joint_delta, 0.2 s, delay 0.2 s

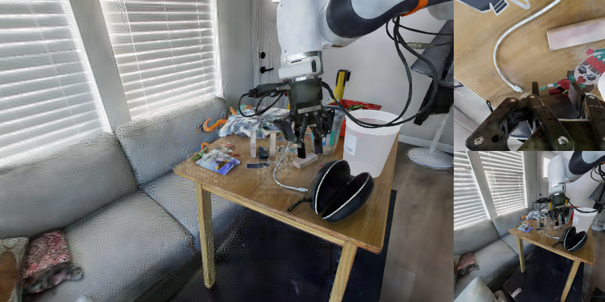R joints -73 50 103 -122 -33 95 -113, 424 151 67, -30 10 -95, -31 -95 -1, 44. Camera 149 598 345, 71 -52 -47, -62 -79 -6

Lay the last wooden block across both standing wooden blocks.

R376416583423490629816499
